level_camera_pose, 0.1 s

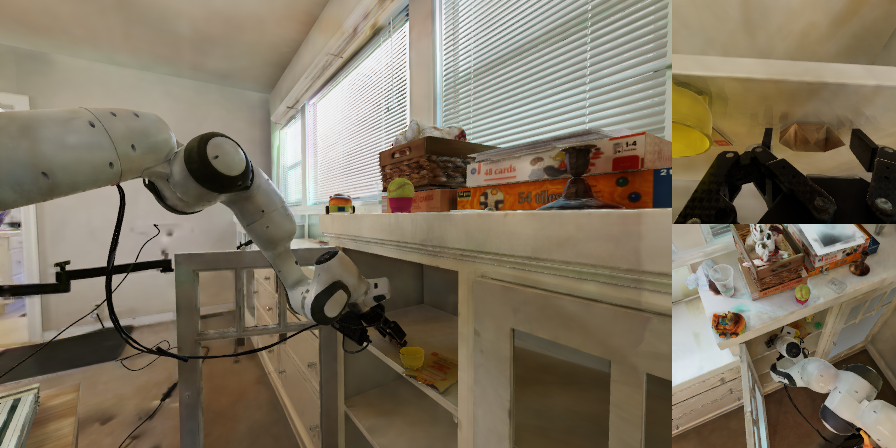R 164 372 784, 56 77 30, -50 2 87, 77. Camera 388, 0 4 100, 100 2 0
R541593446556577530450502587077

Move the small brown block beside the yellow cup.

R542593446556577531452500588077
